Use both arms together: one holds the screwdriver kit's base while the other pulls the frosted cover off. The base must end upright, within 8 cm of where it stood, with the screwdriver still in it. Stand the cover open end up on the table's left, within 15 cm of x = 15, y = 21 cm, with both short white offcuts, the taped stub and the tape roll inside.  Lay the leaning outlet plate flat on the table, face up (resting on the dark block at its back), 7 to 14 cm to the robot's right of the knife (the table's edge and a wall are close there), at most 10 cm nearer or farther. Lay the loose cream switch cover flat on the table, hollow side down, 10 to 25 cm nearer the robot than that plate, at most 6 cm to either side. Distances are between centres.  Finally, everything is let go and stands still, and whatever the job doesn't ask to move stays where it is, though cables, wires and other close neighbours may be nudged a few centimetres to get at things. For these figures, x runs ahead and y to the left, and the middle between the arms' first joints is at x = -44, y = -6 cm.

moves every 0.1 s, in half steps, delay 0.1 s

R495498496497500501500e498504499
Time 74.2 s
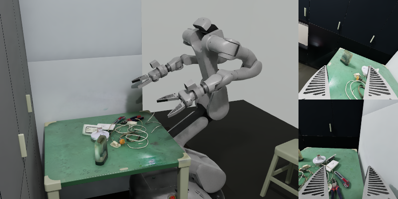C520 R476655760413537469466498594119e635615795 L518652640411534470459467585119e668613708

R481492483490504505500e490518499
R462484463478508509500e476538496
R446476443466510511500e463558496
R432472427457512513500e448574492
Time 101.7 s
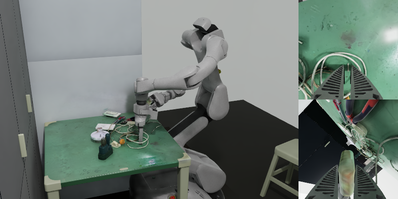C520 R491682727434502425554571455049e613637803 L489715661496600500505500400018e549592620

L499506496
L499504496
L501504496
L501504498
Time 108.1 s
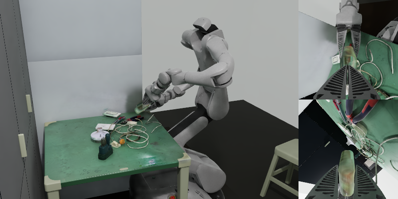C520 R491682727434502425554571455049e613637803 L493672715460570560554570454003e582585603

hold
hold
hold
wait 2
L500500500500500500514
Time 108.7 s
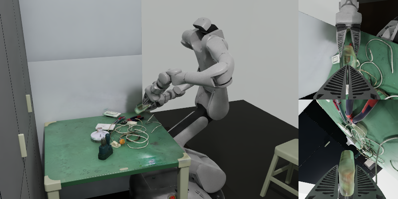C520 R491682727434502425554571455049e613637803 L493672715460570559554570454003e582585603

L500500500500500500508
hold
hold
hold
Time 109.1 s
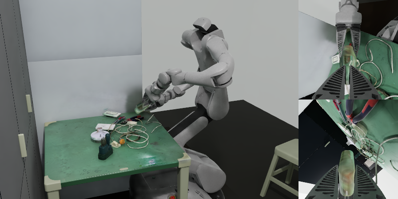C520 R491682727434502425554571455049e613637803 L493672715460570559554570454011e582585603

hold
L503496497
L505492493
L513476481
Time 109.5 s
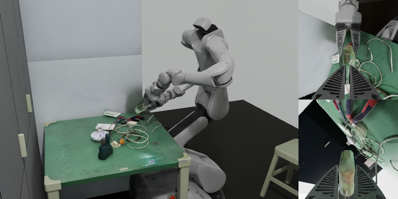C520 R491682727434502425554571455049e613637803 L493672714460570559554570454011e584584603

L518462472
L514458454498498499500
L507458443495494496500
L464494445483482481500
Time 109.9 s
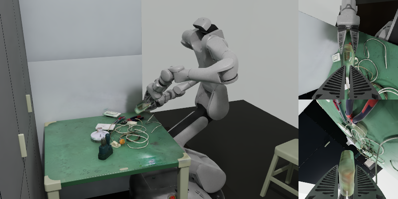C520 R491682727434502425554571455049e613637803 L496665706460571558556569454011e585580603

L426530451475470470500
L404538464471466467500
L404540471471466467500e340530556
L403546485472468465500e331520582
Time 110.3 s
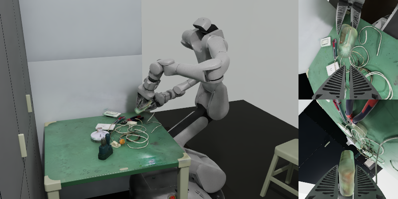C520 R491682727434502425554571455049e613637803 L480674694469589532580543459011e566581609

L405556498472468465500
L410560526475472470500
L417564549477476475500
L432568565482480479505e388486673
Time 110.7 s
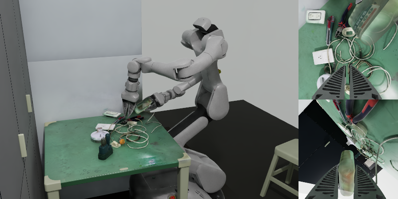C520 R491682727434502425554571455049e613637803 L463689695487599509595516473011e538583633

L439566570483482481505e413486688
L447538553489488490505
L471526545494494492500
L494516528498498495500
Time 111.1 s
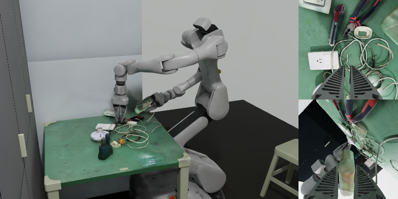C520 R491682727434502425554571455049e613637803 L453699704495600500598505482016e524582659

L503506516e494490528
L504502506e497488509
L493492502
L497496503
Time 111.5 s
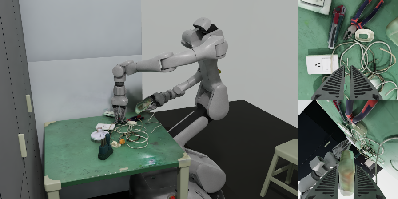C520 R491682727434502425554571455049e613637803 L453700705496600499598503482016e523582665

L499498504
hold
hold
hold
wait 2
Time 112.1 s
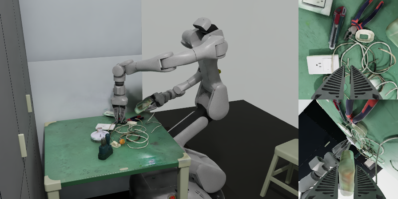C520 R491682727434502425554571455049e613637803 L453700706496600499598503482016e523583666

hold
L502524505500502500500
L502550511500504500500
L505564517499506497500
L505566517498506499500e501526551
L504540512e502512530
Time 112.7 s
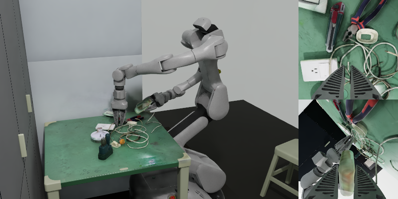C520 R491682727434502425554571455049e613637803 L453711708496600499598503479016e523586671

L504510508
L501512503
L499524502
L502520501
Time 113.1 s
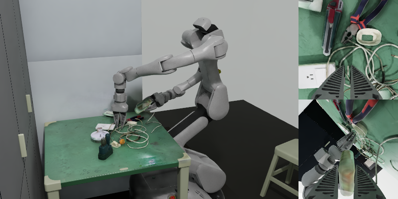C520 R491682727434502425554571455049e613637803 L453714709496600499598504478016e524588674

L502510501
hold
hold
hold
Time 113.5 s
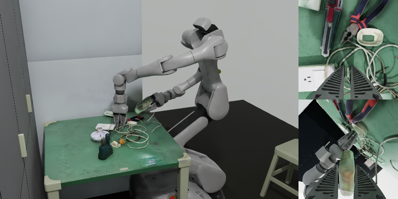C520 R491682727434502425554571455049e613637803 L453715709496600499598503478016e524589675

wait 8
L501502498
L501500498
L501500498500500500495
L501500498500500500495
L501500498500500500495
L500500500500500500495
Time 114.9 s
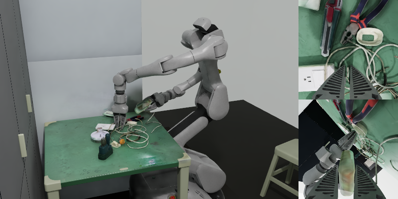C520 R491682727434502425554571455049e613637803 L454715709496600499597503478011e524589675

L500500500500500500495
L500500500500500500495
hold
hold
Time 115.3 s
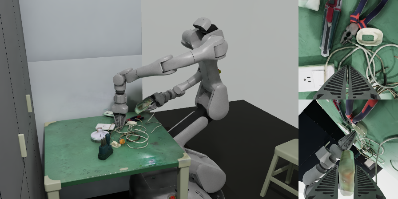C520 R491682727434502425554571455049e613637803 L454715709496600499597503478003e524588674

hold
L500500500500500500508
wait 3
L506482502
L511464506
L508430503
L503408499
L516400480507508509500
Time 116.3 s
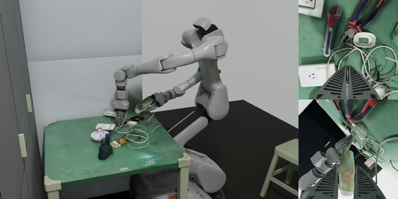C520 R491682727434502425554571455049e613637803 L455704710497600499597503478003e524582664

L533404467514514515500e527416351
L550410448520518522500e555418320
L550408435521520524500
L557420440522520523500
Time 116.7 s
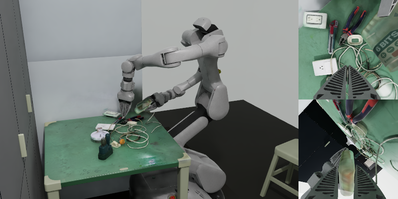C520 R491682727434502425554571455049e613637803 L464686704484598513592520467003e533570639

L558428450521520524500
L559438466521520524500
L562446480522522523500
L565456497522522523500
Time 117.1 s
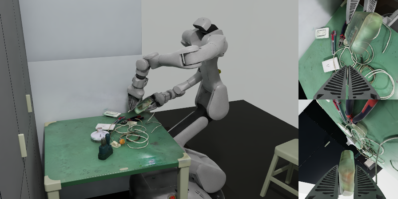C520 R491682727434502425554571455049e613637803 L475674698471591531581540457003e555566615

L566464511522520523500
L568474524522520523500
L568480530521520520500e601532466
L546490520513512511500e562524481
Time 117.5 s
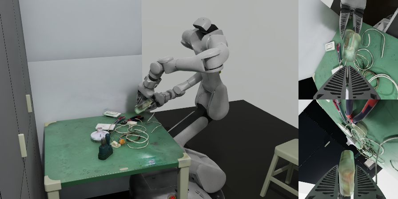C520 R491682727434502425554571455049e613637803 L487666702462579548565560453003e575568604

L548502526514512509500
L549496536516516514500
L546498531513514511500
L524510528507506505500
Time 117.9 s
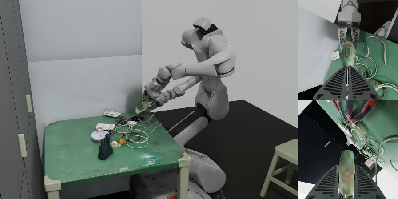C520 R491682727434502425554571455049e613637803 L495666708461571558555569453003e583572602

L511518529504504501500
L506518530
L503514520502502501500
L501512515
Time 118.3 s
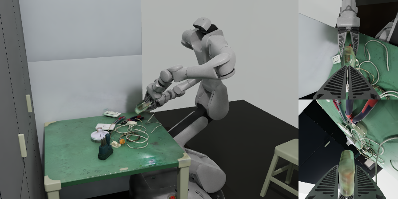C520 R491682727434502425554571455049e613637803 L496668713461569560553571454003e582574602

L500512513
L498512512
L499510510
L499510510
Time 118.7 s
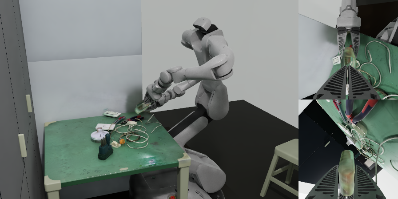C520 R491682727434502425554571455049e613637803 L496670715461569561553571454003e580576603

L499510508
L499510508
L500508506
L501506504
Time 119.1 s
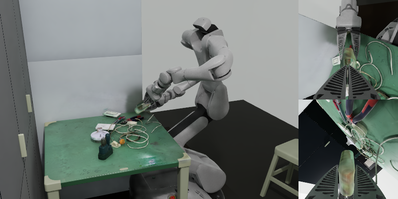C520 R491682727434502425554571455049e613637803 L495671716461569561553571454003e578577603

hold
hold
hold
L501502498500500500514
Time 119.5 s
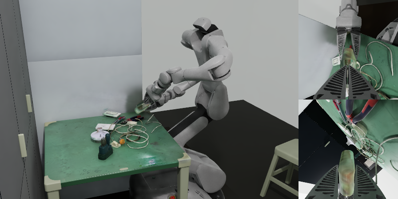C520 R491682727434502425554571455049e613637803 L495672717461569561553571454003e578577603

L500500500500500500508
hold
hold
hold
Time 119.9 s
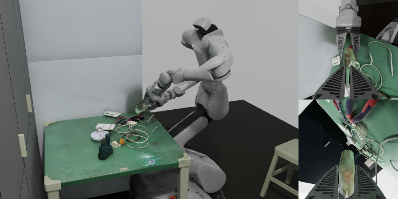C520 R491682727434502425554571455049e613637803 L495672716461569561553571454011e578577603

hold
L503496497
L507492492
L514478479
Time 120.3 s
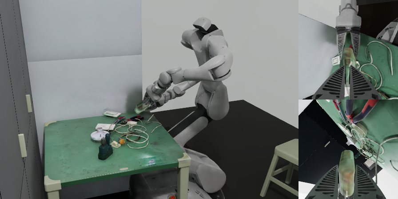C520 R491682727434502425554571455049e613637803 L495671716461569561553571454011e580576603

L519466471
L512456455498498499500
L505454443498496499500
L457480442493488495500
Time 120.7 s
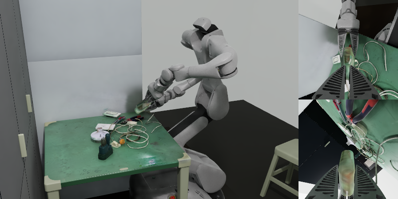C520 R491682727434502425554571455049e613637803 L498664708461570560555570454011e585573602

L414510449486480491500
L391524453484476490500
L391526460485478488500
L391526460485478488500
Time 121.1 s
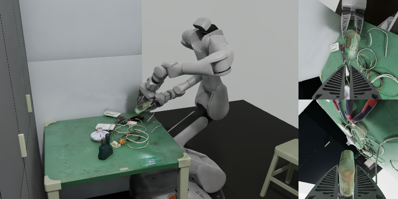C520 R491682727434502425554571455049e613637803 L479668697458578546567561458011e576571604

L391526460485478488500e408516533
L393526460485478488500e411522541
L404540464486476485500
L401540469486476486500
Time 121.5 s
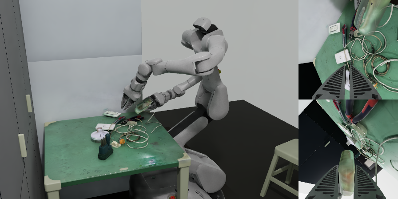C520 R491682727434502425554571455049e613637803 L457673687458586530578551464011e557572613

L395538474483476488500
L402552495484474486500
L409568517484474486500e396536620
L432584537484476486507e408548635
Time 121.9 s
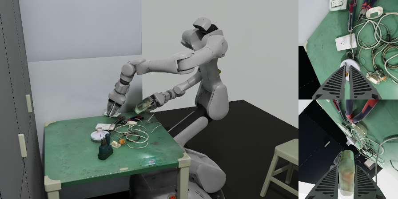C520 R491682727434502425554571455049e613637803 L436684683462592512588539474011e538576630

L447590549486478486507
L467568546489484490506
L480544533492490493500
L491522518497496497500
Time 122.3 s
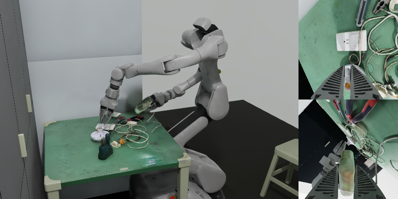C520 R491682727434502425554571455049e613637803 L428697689468595500593531483018e526582652

L501508509
L501502503
hold
hold
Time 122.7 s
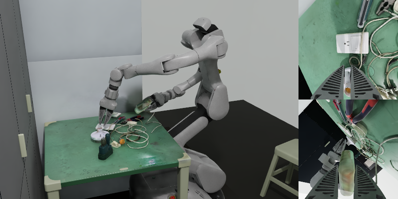C520 R491682727434502425554571455049e613637803 L428698691469595500594531484018e525583656

hold
hold
L495524502
L490544503
L492546506
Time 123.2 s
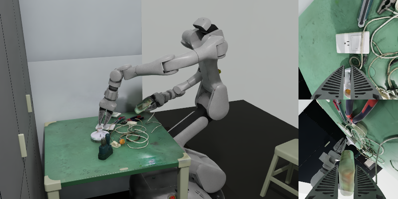C520 R491682727434502425554571455049e613637803 L426702691469595500594531484018e525585659

L495538507
L498532506
L499528504
L497520501
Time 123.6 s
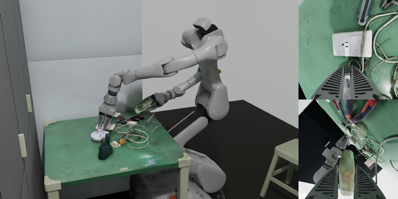C520 R491682727434502425554571455049e613637803 L426708691469595500594531484018e524589664

L497516501
L499514502
L500514500
L498512499
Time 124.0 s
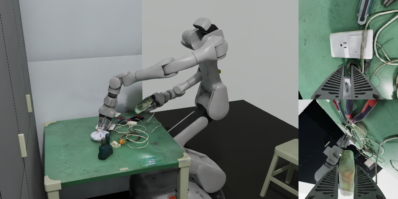C520 R491682727434502425554571455049e613637803 L426711692469595500594531484018e524590666

L498512499
L499512502
L500510500
L498504499
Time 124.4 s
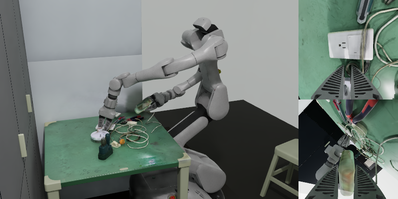C520 R491682727434502425554571455049e613637803 L426713692469595500594531484018e525591668

hold
L498500499500500500495
L498500499500500500495
L500500500500500500493
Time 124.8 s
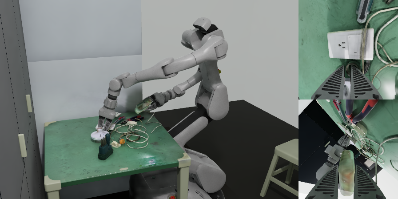C520 R491682727434502425554571455049e613637803 L425713691469595500594531484013e525592669

L500500500500500500495
L500500500500500500495
L500500500500500500495
L501500498500500500495
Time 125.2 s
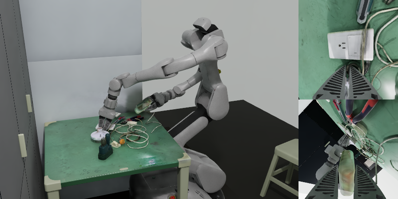C520 R491682727434502425554571455049e613637803 L425713692469595500594531483007e525592669

L501500498500500500495
L500500500500500500506
hold
hold
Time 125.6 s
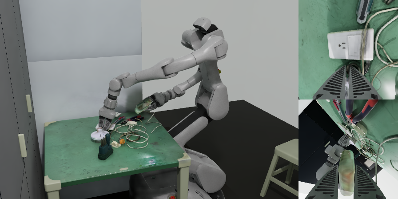C520 R491682727434502425554571455049e613637803 L425713692469595500594531483007e525591668

hold
hold
L499484508
L501470515
L501448515
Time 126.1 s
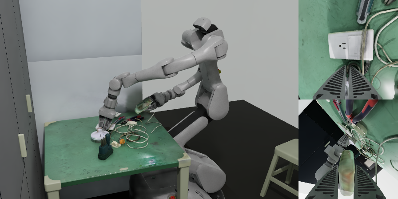C520 R491682727434502425554571455049e613637803 L426711693469595499594531483005e524590667

L499436508500500500506
L515422505
L533414509502498501500
L557412495503486492500
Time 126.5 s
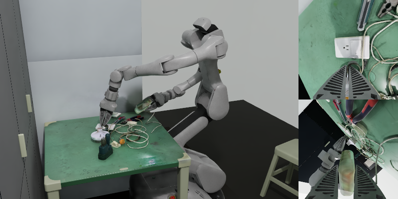C520 R491682727434502425554571455049e613637803 L430698695469595499594530483005e525583659

L574416477501476485500
L580418471500470483500
L583420470500468483500
L574434482501472485500
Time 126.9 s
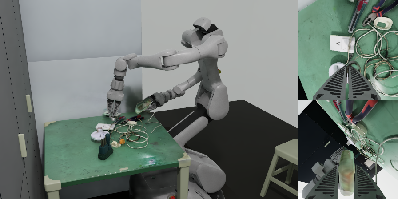C520 R491682727434502425554571455049e613637803 L446683689482598494598518503005e526573650

L564448493501478490500e508440490
L562456499501480490500e505440498
L530462494499488496500
L537472504500488494500
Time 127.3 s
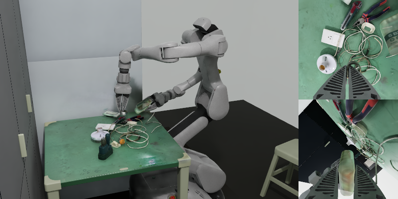C520 R491682727434502425554571455049e613637803 L458675688490599493598511516005e528564648

L561478513500484489500
L569476520500482489500e503464510
L546482519500488494500e502466511
L537480515499490496500
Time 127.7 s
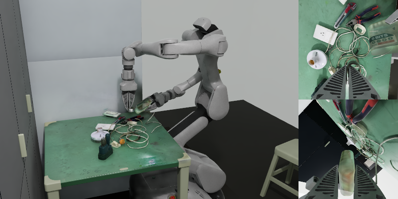C520 R491682727434502425554571455049e613637803 L470672691498600492596504528005e528559650

L555484524501486492500
L566484530501484492500
L540480518499488497500e509424539
L543476522498486495500e512428544
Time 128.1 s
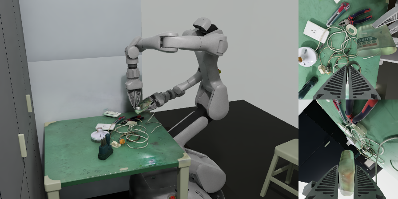C520 R491682727434502425554571455049e613637803 L482671694506600493593497536005e529550654

L547476529498486495500
L542478530499486496500
L528486516499490497500
L505498521
